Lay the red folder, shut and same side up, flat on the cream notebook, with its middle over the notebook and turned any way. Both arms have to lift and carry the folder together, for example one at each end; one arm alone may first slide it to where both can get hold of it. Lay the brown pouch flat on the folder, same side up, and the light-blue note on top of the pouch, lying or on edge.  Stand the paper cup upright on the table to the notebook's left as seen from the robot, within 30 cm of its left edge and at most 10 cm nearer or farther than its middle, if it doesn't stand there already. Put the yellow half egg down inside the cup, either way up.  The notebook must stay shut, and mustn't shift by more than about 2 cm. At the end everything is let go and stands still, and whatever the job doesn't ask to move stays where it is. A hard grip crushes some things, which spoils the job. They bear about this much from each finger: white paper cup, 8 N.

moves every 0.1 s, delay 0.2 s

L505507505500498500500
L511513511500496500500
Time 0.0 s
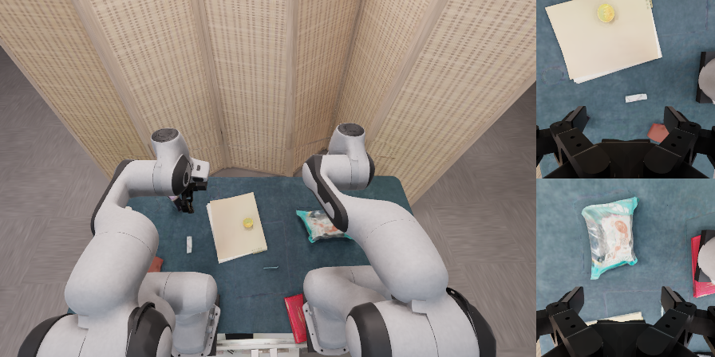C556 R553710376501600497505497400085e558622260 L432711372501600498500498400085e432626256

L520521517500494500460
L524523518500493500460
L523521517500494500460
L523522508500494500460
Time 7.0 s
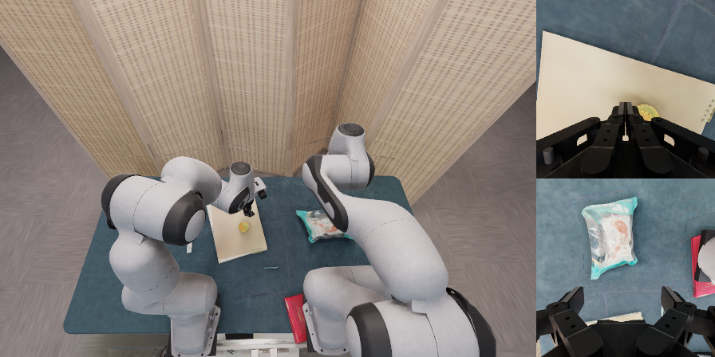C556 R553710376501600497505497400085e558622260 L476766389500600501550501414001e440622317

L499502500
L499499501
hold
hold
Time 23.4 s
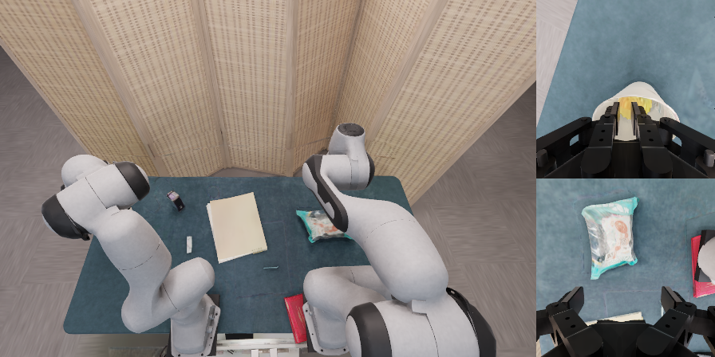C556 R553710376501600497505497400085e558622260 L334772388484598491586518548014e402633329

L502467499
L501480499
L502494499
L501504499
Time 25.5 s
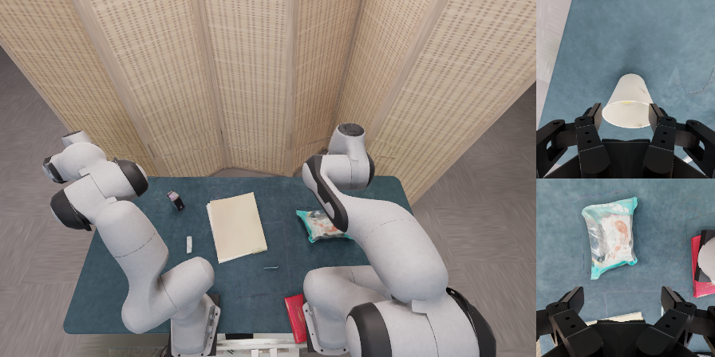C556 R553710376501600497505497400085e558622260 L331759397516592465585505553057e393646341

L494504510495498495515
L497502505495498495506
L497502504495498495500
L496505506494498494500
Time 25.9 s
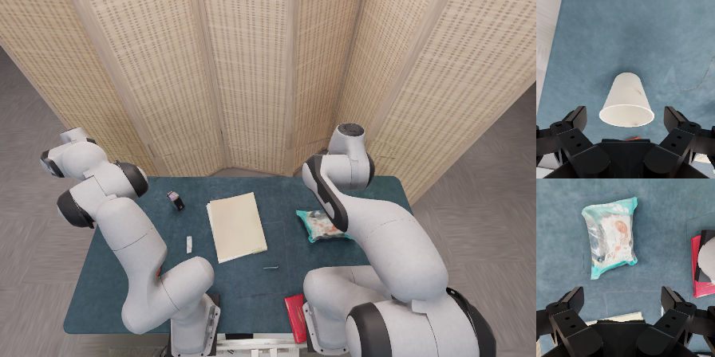C556 R553710376501600497505497400085e558622260 L330760400525587458584502554085e388657347

L496507507494498494500
L496503504496498496500
L497500503
hold
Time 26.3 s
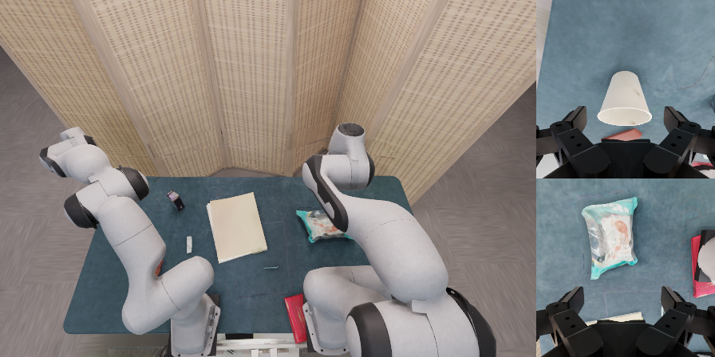C556 R553710376501600497505497400085e558622260 L329762401533581452583500556085e384667350

hold
hold
hold
hold
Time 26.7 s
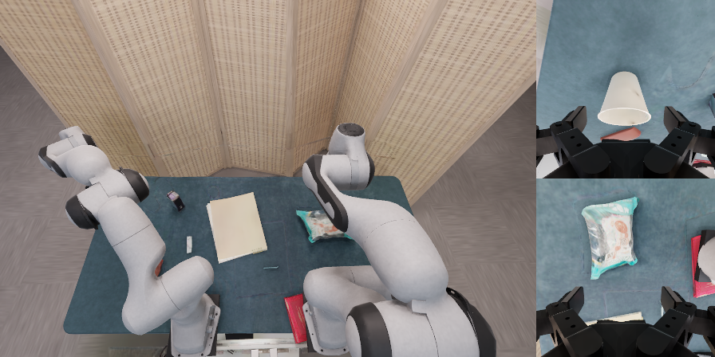C556 R553710376501600497505497400085e558622260 L329761402534581452582500557085e383670351

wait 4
L503508495
L507516489500501500500
L509521485
L509519486
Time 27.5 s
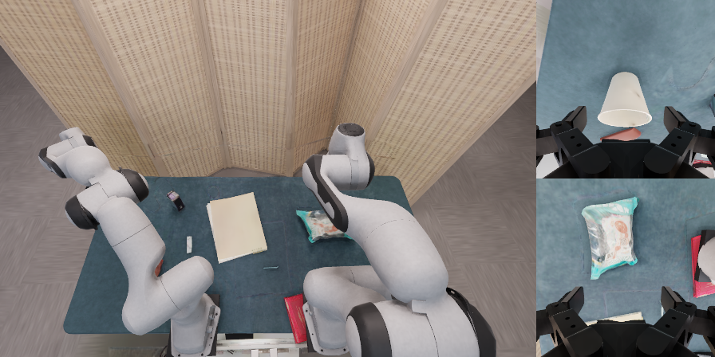C556 R553710376501600497505497400085e558622260 L329763401534581451582500557085e383669351

L508518487
L508519487
L505512491
L504508493
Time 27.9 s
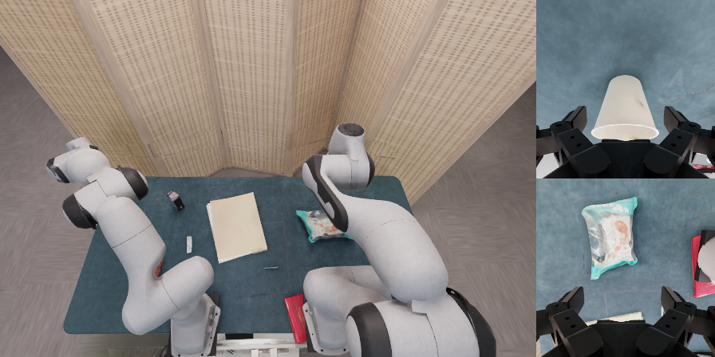C556 R553710376501600497505497400085e558622260 L333772395534581451583499556085e384666350

L504507493
L505512491
L503509493
L502505495
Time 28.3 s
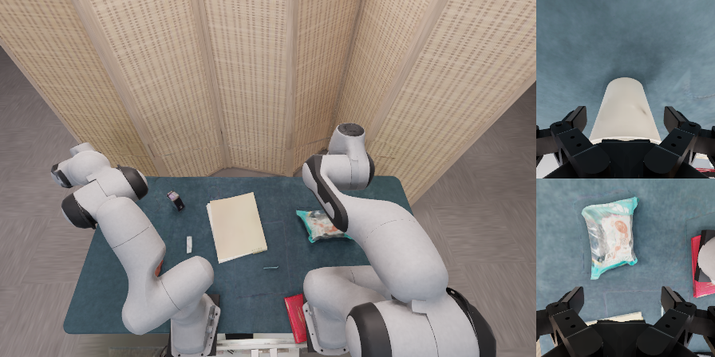C556 R553710376501600497505497400085e558622260 L335776393534581451583499556085e385664349

L502503496
L503505495
L503506495
L502505495
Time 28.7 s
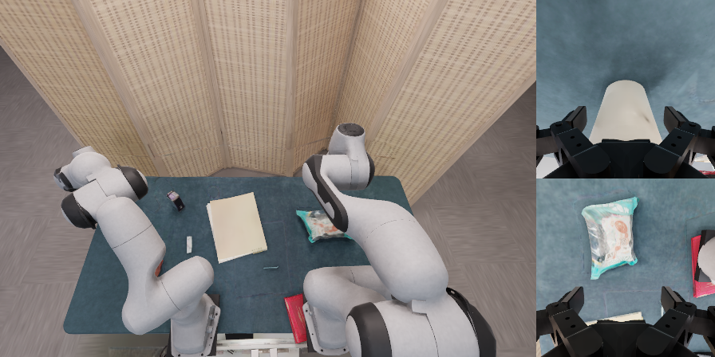C556 R553710376501600497505497400085e558622260 L336779391534581451583500556085e385664349

L502505495
L501502497
hold
L500498499
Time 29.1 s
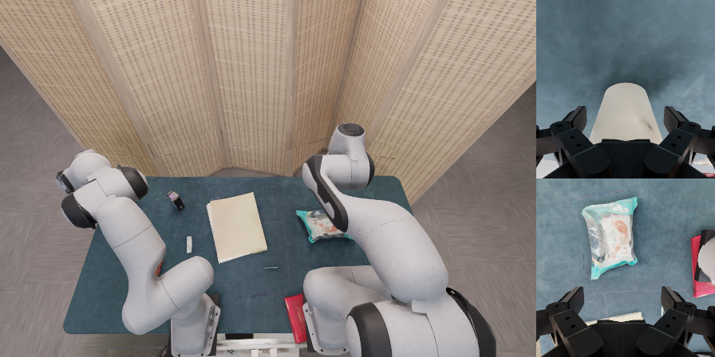C556 R553710376501600497505497400085e558622260 L337782390534581451583500556085e385664349

hold
hold
hold
hold
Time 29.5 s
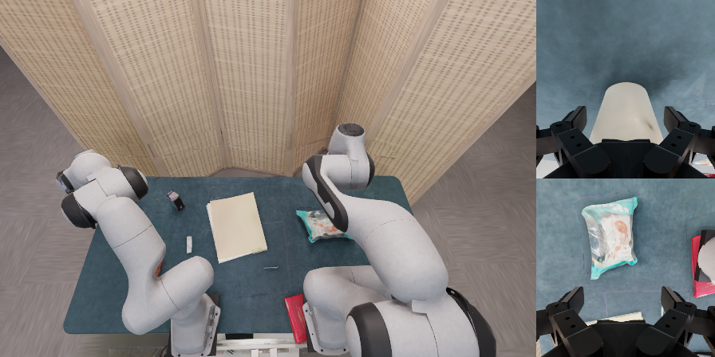C556 R553710376501600497505497400085e558622260 L337782389533581451583500556085e385663349

hold
hold
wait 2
L501500500500500500489
L501500500500500500489
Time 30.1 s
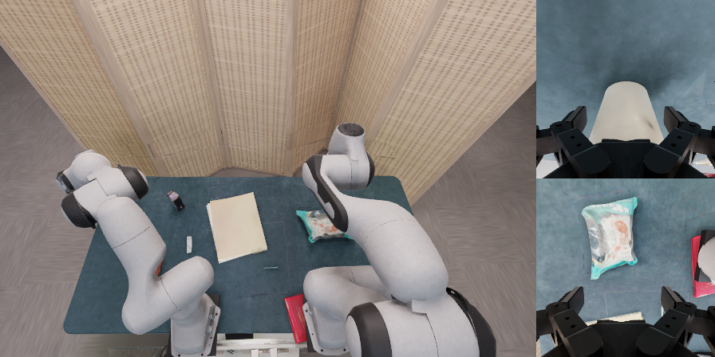C556 R553710376501600497505497400085e558622260 L337781389533581451583500556085e385663349

L500500500500500500492
hold
hold
hold
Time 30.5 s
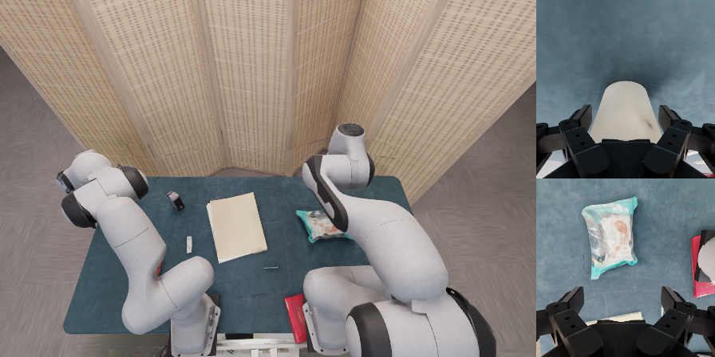C556 R553710376501600497505497400085e558622260 L337781389533581451583500556074e386663349

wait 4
L500497500
L500494500
L500491500
L500489500
L501489499
L501489499
L500487498
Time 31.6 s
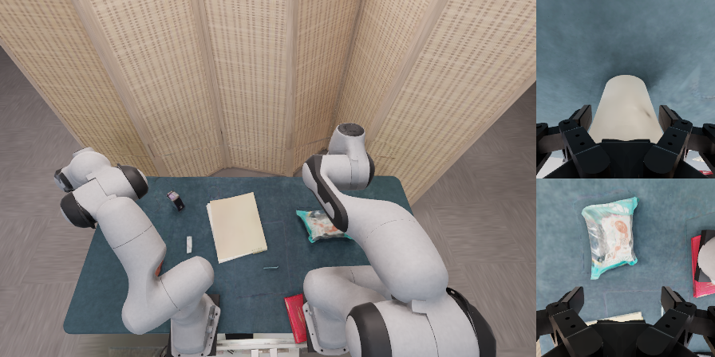C556 R553710376501600497505497400085e558622260 L337778390533581452583499556074e386661348

L500486498
L500483498
L500481499
L500488499
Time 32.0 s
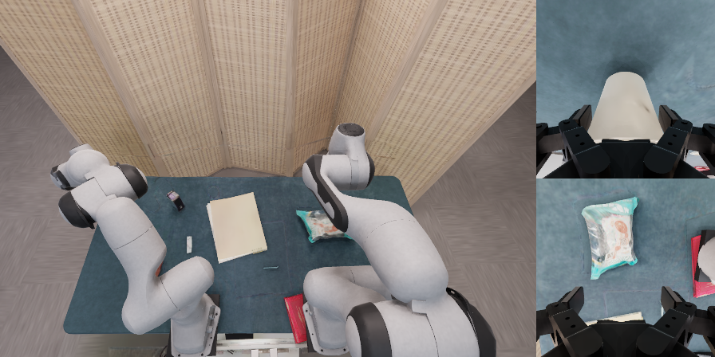C556 R553710376501600497505497400085e558622260 L337773390534581452583499556074e387659347

L500496498
L500502498
L500502498
L499500499
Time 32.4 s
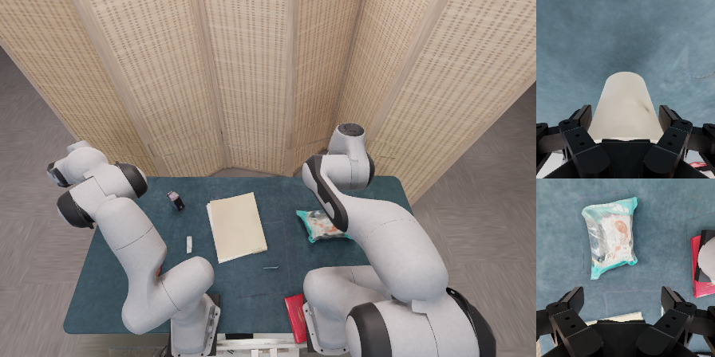C556 R553710376501600497505497400085e558622260 L337769389534581452583499556074e388657346

hold
hold
hold
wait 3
L511496496500497501500
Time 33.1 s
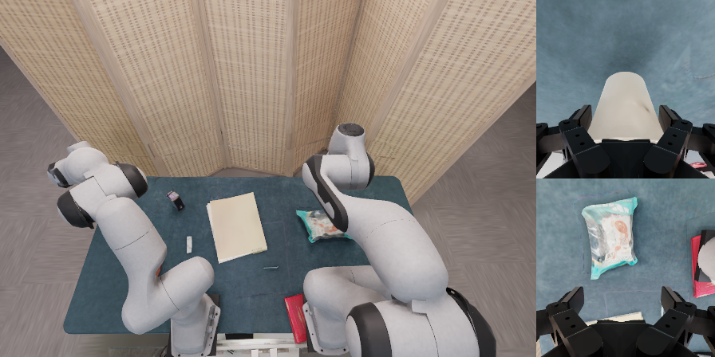C556 R553710376501600497505497400085e558622260 L337769389533581451583500556074e388656346

L522493492501494501500
L533491489501491500500
L534493487501490500500
L534496487501489500500
L524498491501493501500
